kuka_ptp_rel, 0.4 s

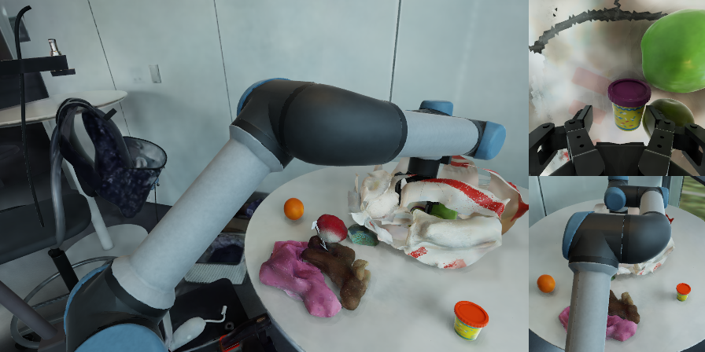R joints -170 -35 51 -97 -92 -10, 753 258 61, -14 -5 -99, 35 -94 0, 60. Camera 106 -241 546, 32 84 -44, 92 -39 -9

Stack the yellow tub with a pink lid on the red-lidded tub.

PTP_REL {A1 -0.26, A2 0.48, A3 1.82, A4 -2.31, A5 -0.04, A6 -0.26}
GRIP(59.5)
